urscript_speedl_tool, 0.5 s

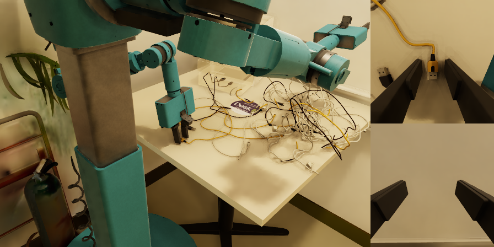R 609 298 1140, 74 -15 66, 65 -11 -76, 71. L -14 600 877, 14 98 -10, -61 1 -79, 33. Camera 616, 0 53 85, 100 0 0

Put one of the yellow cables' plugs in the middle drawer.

speedl(in_tool([0.000, 0.000, 0.000, 0.00, 0.00, 0.00]), a=5) # right
rq_move(0) # right
speedl(in_tool([-0.002, -0.002, 0.004, 0.01, 0.00, 0.00]), a=5) # left
rq_move(255) # left
